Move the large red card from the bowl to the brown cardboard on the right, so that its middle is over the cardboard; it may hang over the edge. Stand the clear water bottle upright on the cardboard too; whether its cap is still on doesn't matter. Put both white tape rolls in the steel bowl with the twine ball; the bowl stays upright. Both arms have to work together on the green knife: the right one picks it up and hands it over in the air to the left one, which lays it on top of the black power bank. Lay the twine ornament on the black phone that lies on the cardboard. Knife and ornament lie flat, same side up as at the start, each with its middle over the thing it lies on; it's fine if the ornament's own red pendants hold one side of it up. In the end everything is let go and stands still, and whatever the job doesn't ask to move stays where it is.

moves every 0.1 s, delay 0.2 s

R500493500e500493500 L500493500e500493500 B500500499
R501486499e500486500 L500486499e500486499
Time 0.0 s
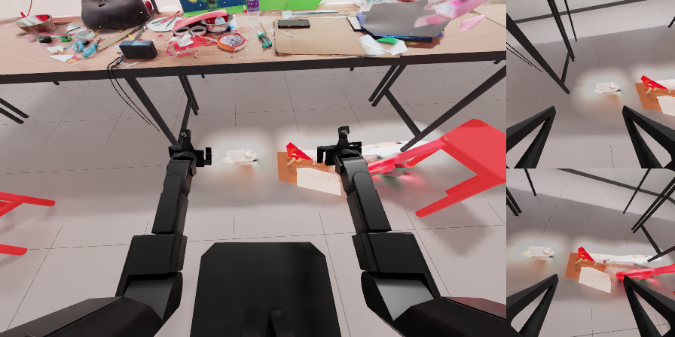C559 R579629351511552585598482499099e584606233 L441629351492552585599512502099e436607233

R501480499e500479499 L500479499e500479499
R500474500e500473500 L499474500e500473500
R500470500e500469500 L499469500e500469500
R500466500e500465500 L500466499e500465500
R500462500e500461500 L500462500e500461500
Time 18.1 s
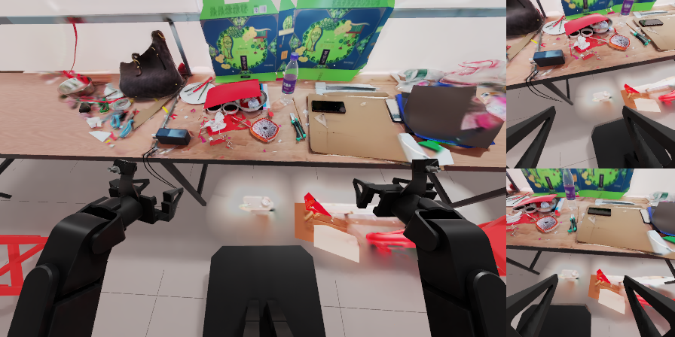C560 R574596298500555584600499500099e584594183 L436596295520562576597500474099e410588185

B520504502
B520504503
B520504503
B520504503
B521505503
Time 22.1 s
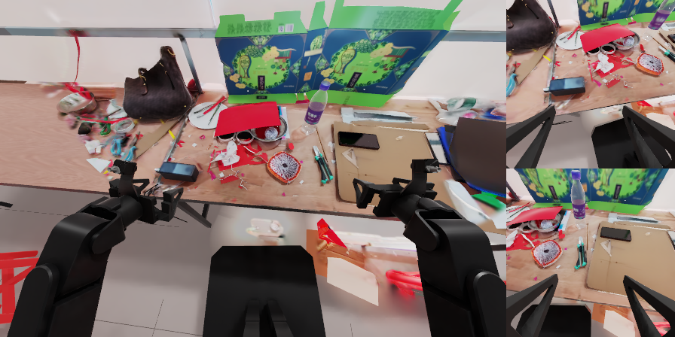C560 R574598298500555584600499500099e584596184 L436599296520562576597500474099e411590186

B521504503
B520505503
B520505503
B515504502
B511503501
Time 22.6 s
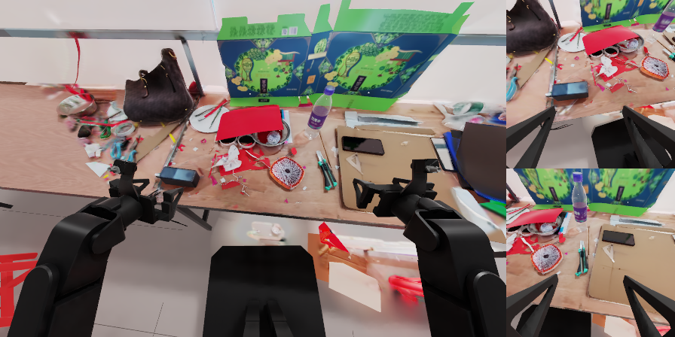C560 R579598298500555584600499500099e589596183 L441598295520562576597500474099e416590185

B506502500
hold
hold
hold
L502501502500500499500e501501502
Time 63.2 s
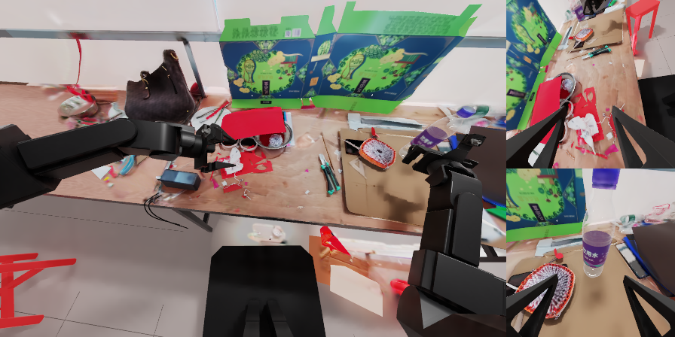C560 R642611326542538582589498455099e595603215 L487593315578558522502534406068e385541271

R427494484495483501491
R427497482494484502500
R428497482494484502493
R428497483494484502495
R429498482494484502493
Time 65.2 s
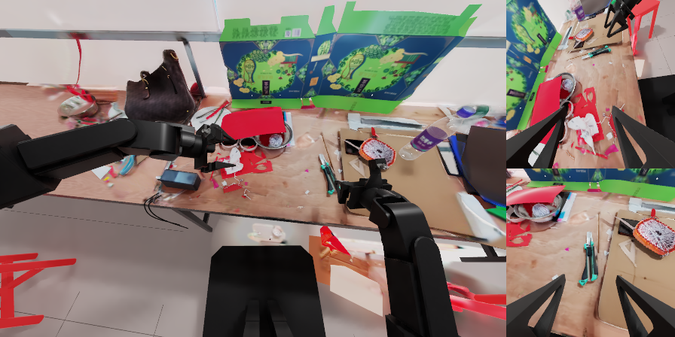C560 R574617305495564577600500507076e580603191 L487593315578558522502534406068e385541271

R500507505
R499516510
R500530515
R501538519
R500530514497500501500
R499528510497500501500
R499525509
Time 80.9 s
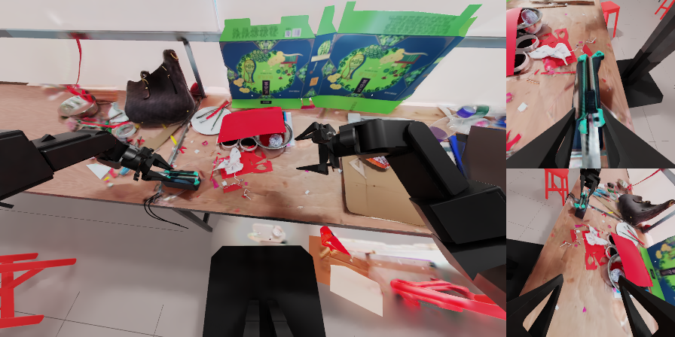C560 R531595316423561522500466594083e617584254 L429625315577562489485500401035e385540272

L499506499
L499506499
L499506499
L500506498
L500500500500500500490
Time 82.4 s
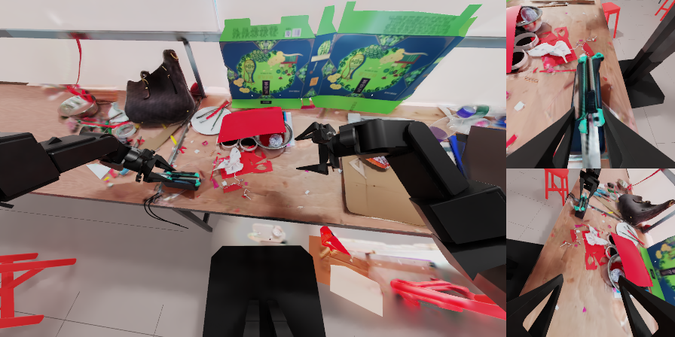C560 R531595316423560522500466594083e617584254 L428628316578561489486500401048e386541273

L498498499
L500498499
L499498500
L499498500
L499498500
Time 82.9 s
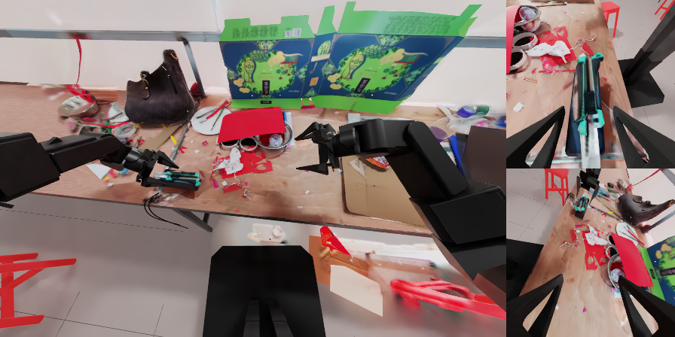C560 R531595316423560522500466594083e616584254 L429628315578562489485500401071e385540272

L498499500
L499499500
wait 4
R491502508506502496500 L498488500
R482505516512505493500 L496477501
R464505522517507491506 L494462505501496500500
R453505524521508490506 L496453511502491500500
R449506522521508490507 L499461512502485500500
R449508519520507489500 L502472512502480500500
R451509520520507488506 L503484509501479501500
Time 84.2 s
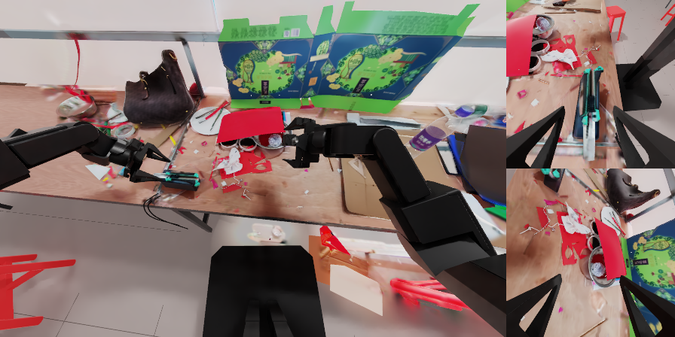C560 R522600330443564551504440580089e603592258 L427615317578562497497499400071e380534266

R451510521519507488500 L504492503499479501500
R452515523518508487506 L505493503499479501505
R453519526518509486500 L507492503499479500505
R460520522514507487500 L509492502499479500500
R467521517510506489500 L510492502499480500500
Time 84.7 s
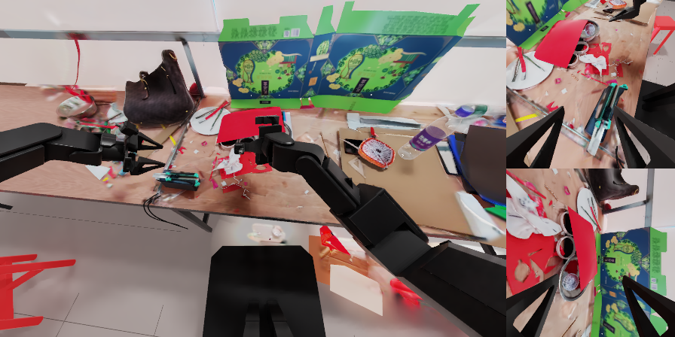C560 R502602343468546583500412548097e582598264 L427607325571563532540501408074e374530254

R484514511505504493500 L513490502499481499500
R492511504499500496500 L513490503500480500500
R498504502 L514490502500480500500
R498502502 L516490501499481499500
R498503502 L516491502500485498505
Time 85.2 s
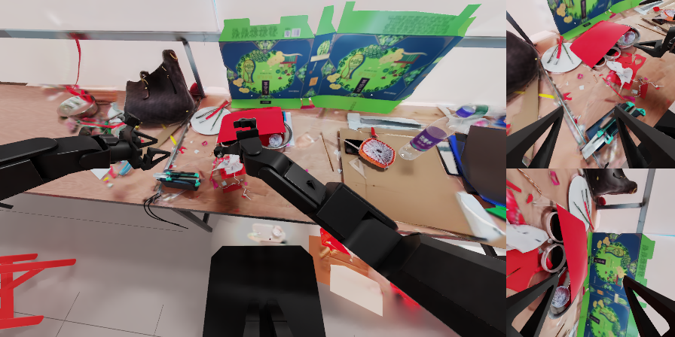C560 R491606348479537591493407536098e570598269 L427603330549564559576502435075e372528248

R498504501 L516492502500488498505
R499502501 L512497500499494499500
L516498498
R498499501 L511500499
R498499500 L508501500
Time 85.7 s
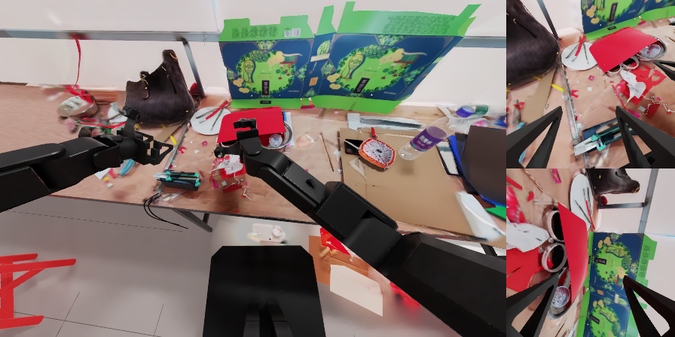C560 R492608349479537590491407536098e570598269 L428600332532564569590502456079e372528247

R499499500 L507501500
L507501500
L506500500
L504500500
L502499500
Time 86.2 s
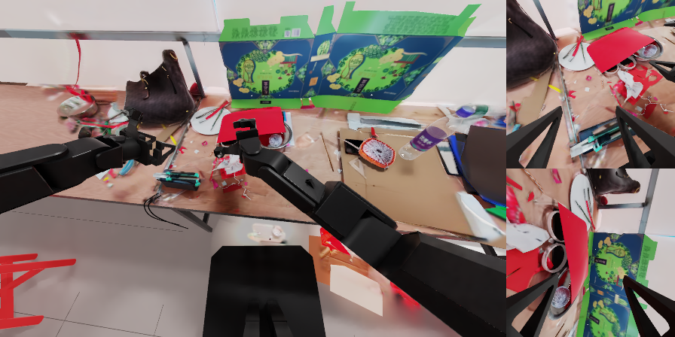C560 R491608349479538590491407537098e570598270 L430600332534564569589501455079e372529247

hold
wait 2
R498504507
R497509514
R496518523500499499500
R497523529500498499500
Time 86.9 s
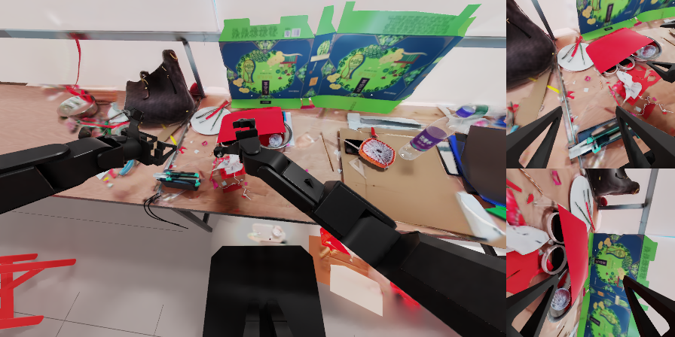C560 R490609350478537590492407537098e569598270 L430600332534564569589501455079e372529248

R501519519
R502517518499501497500
R496515521
R496515524
R498513522
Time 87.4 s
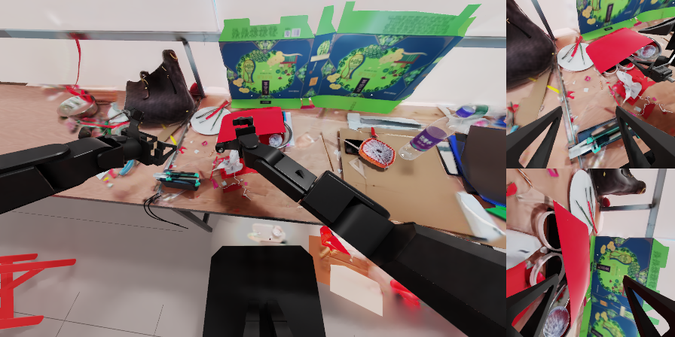C560 R488616360476537590492407536098e566595275 L431600332534564569589501455079e372529248

R500513518
R500511516e494488514
R500508513e496489513
R500506510
R500506508
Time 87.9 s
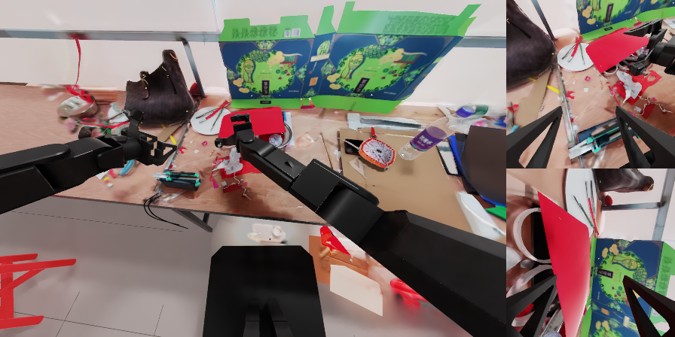C560 R486620369476537590491407536098e560591281 L431600332534564569589501455079e372529248

R499506506
R500503505
R501500502501500500488
R501499500502499500488
R501499499502499500469
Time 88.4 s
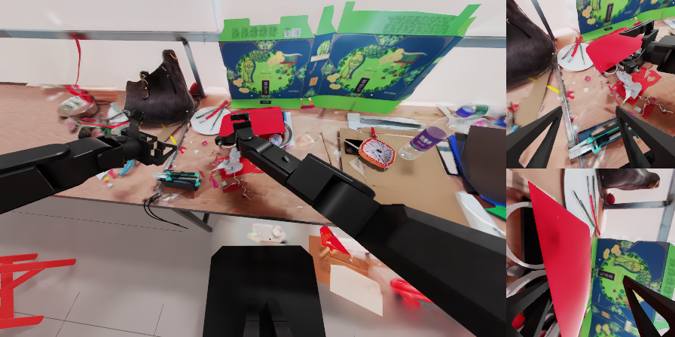C560 R485622373477537590491407536095e558588284 L431600332534564569589501455079e372529248

R503499499503500500477e505497502
R504499499504500500465e505497502
R506501499503500499478
R510501502503501499465
R509501501503501499478
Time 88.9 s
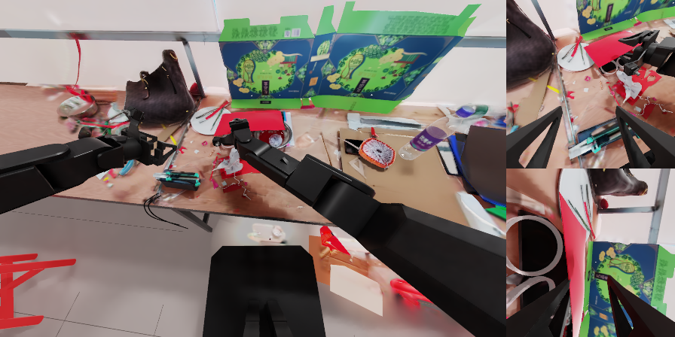C560 R483620372474532591493405531043e557588285 L431600332534564569589501455079e372529248

R508503499502501499474
R508502500502501499487
R508504499
R508506499
R508507498
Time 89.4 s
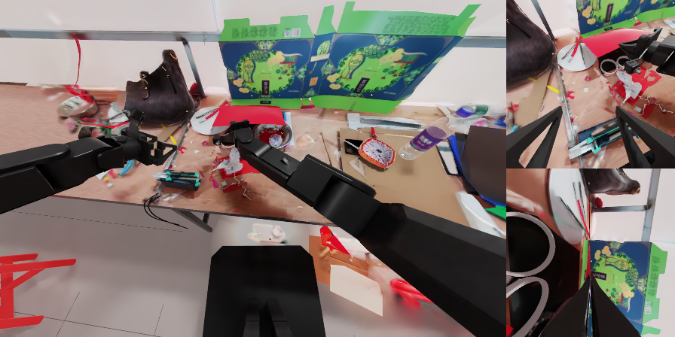C560 R483618373474527593494404526001e558588285 L431600332534564569589501455079e372529248

R508506499
R508506499
R506505499
R502502500
R500500500
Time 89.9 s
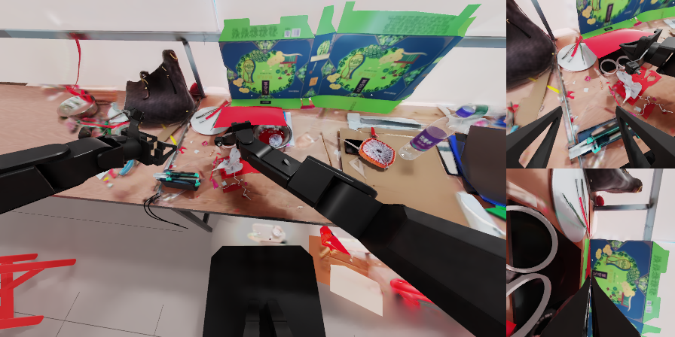C560 R485620372475527593493404527001e559588284 L431600332534564569589501455079e372529248

hold
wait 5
R500492497502500501500
R501485494504500501500
R501475490507499502500
R500467488509498504500
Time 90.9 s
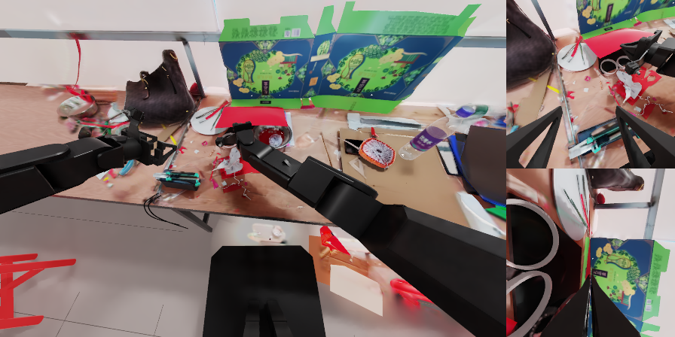C560 R486620372476527593493404526001e560589284 L431600332534564569589501455079e372529248

R499463487509498505500
R499463486509499504500
R498467487508499503500
R497472489507498503500
R497482493504498503500
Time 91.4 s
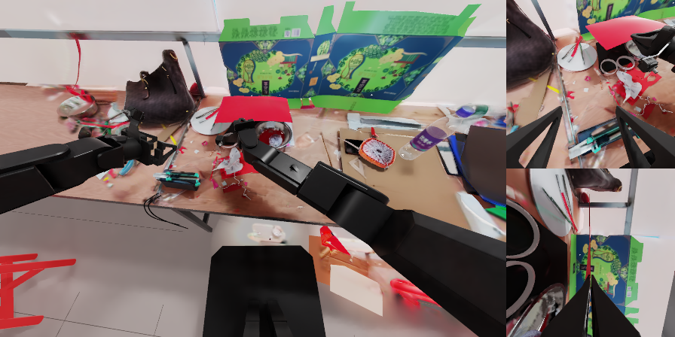C560 R488608368476514596495401513001e565590281 L431600332534564569589501455079e372529248

R499490496
R499494497
R500494498
R499494498
R499494498
R499495499
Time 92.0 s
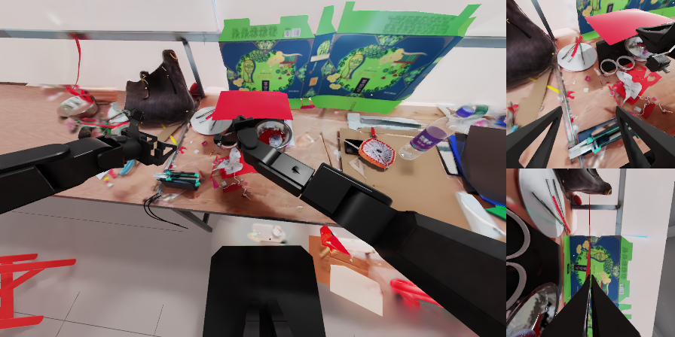C560 R487603366475509596497400509001e567591281 L431600332534564569589501455079e372529248

R500497499
hold
hold
hold
hold
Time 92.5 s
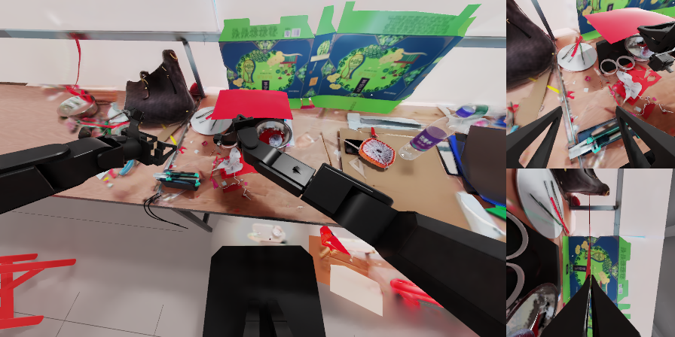C560 R487602365474509596497400508001e569591280 L431600332534564569589501455079e372529248

hold
R512499489
R523500478
R539501465
R545501457
R546496452
R544495451
R543494452
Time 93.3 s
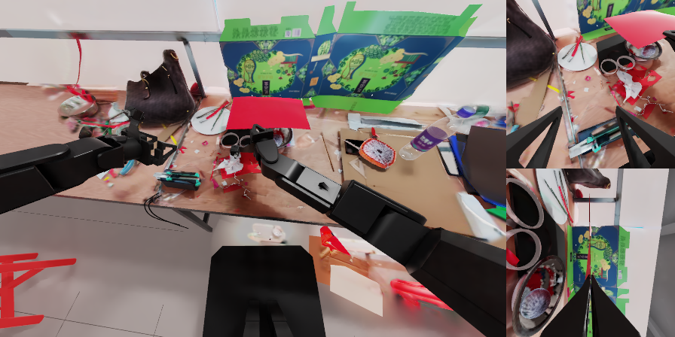C560 R504604352476509597497400508001e585594269 L431600332534564569589501455079e372529248

R545496453
R547496454
R549497455500501500500
R550496458
R551496460501501500500
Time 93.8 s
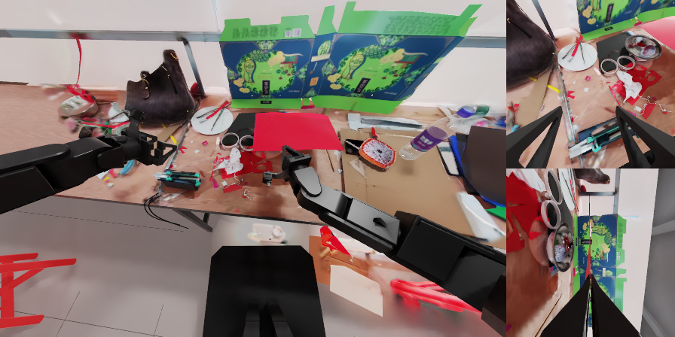C560 R528605328475510596498400509001e611590250 L431600332534564569589501455079e372530248

R554496462501502499500 L513502505498499501496
R554498462500503498500 L525505511496498502500
R554498464499503498500e534460464 L550507517495500500489
R555499465499503499500e531457467 L559506521494499501492
R558500466499504499500 L561506522493499502488
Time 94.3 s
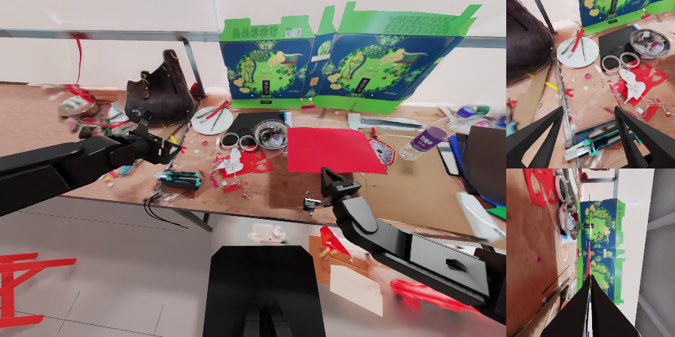C560 R555605308478510597499401510001e632574232 L435603334529569566591501458074e375534254

R558502468499504497500 L561508521493499502493
R560504470498505497500 L556509523493498502488
R563509470497506496500 L553512524492497503492
R566510470497506495500 L551511525492497504488
R566510470497505495500 L551511526492497504493e554516542
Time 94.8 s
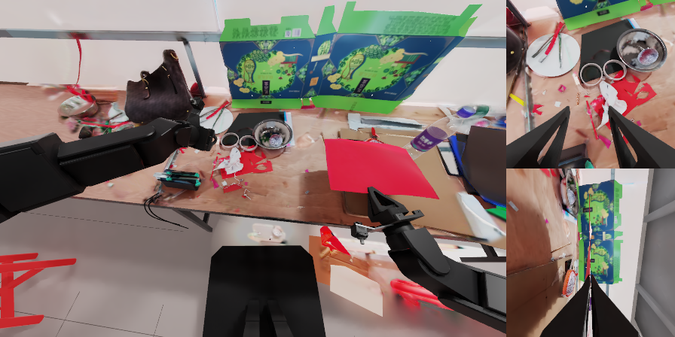C560 R581602291484510598502401510001e644553222 L464608344524579557593499462054e392548277

R562515472496505495500 L541509523494496504492e548512532
R559519473496505495500 L532509519495496503495
R540529481495503495500 L512503514498497503500
R525538488492501495500 L498500510
R512536495494502497500 L494501503
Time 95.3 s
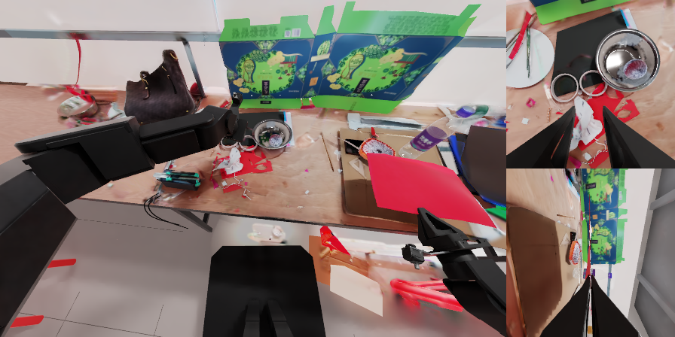C560 R608606278493513599502401514001e648539222 L487613352518586548594499466040e414555294

R505533499496501498500e493522488 L493501502
R504527500497501499500 L493501502
R507522501498502498500 L495499502
R506513501 L496499502
R505506502 L497498502
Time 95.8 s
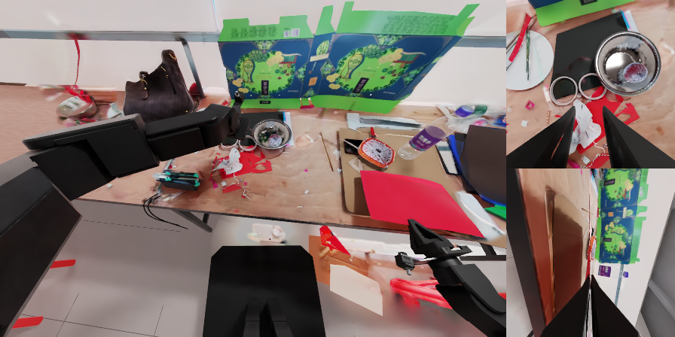C560 R611621275493523597500403523001e647546219 L487613354517586548594500467040e416555295

R504503501 L497499501
R504503501 L498499501
R504503501 L498500500
R504502501
R502502501
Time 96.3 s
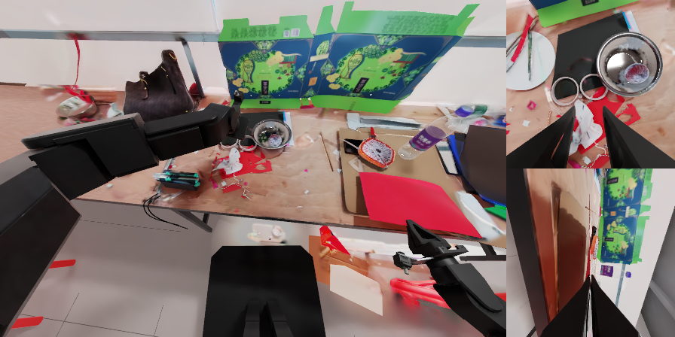C560 R612623276494524597499403524001e646547218 L487613354516586548594501467040e416555295

hold
hold
hold
hold
R500499500500500500540
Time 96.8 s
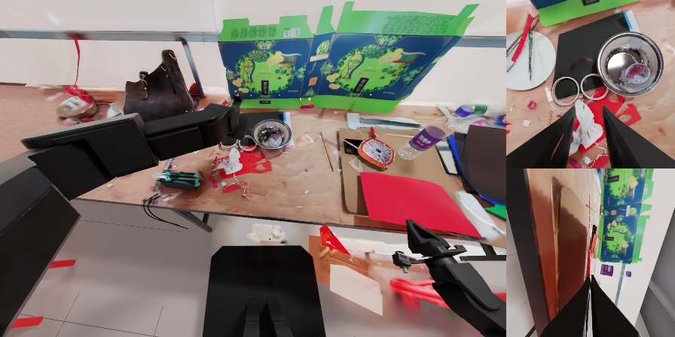C560 R613623276494524597499403524001e646548218 L487613354516586548594501467040e416555295

R500499500500500500540
R500499500500500500540
R500499500500500500540
R500499500500500500540
R500499500500500500539
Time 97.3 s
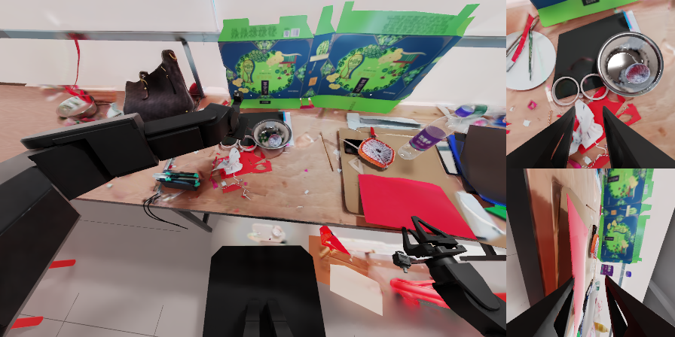C560 R613623276494524597499403524050e646548218 L487613354516586548594501467040e416555295

R500499500500500500523
R500499500500500500509
hold
hold
hold
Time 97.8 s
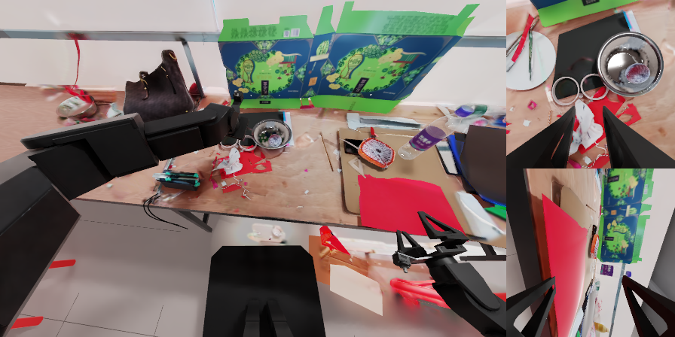C560 R613623276494524597499403524095e646548218 L487613354516586548594501467040e416555295

R501497491
R501495484
R500496480
R500497487
R500495491
R501494491
R501495490
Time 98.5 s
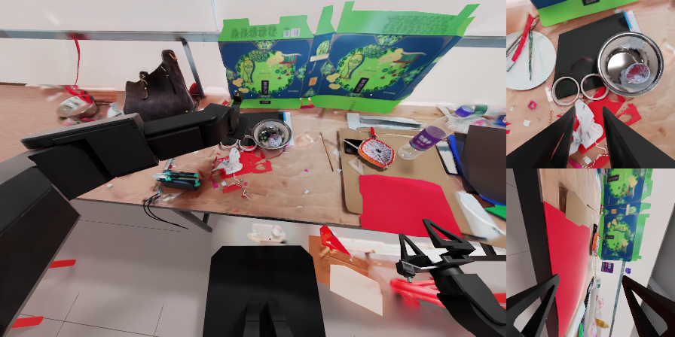C560 R613623271496524597500403524095e646547216 L487613354516586548594501467040e416555295

R500495491
R500495491
R501495492
R501494493
R501495496
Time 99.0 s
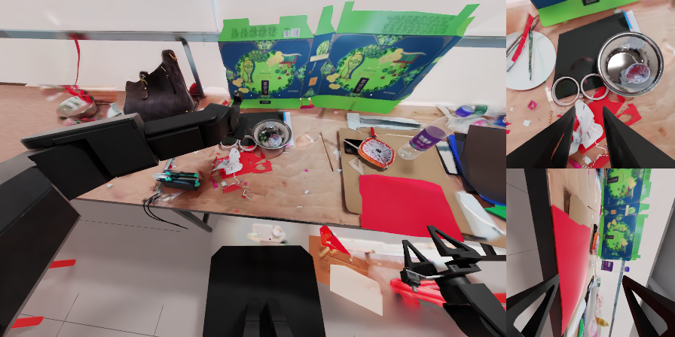C560 R613622266496524597500403524095e646547215 L487613354516586548594501467040e416555295

R501496499
R501496500
R501496500
R501496500
R501496500
R501496500
R500497500
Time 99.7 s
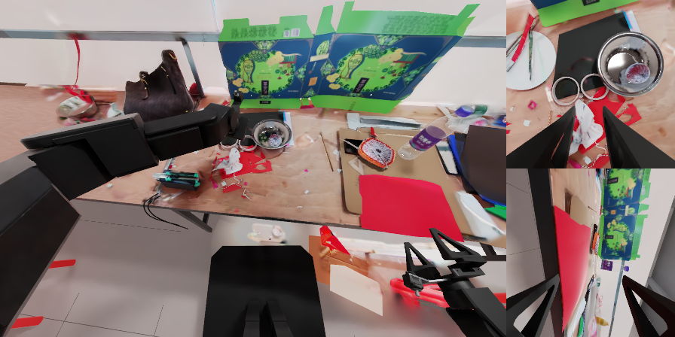C560 R613622265495524597500403524095e646546215 L487613354516586548594501467040e416555295

R499498500
hold
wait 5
R500485496500504500500 L491505504499500500500
R499471493500507500500 L482510509497500501500
R494466493499506502500 L470515514496498502500
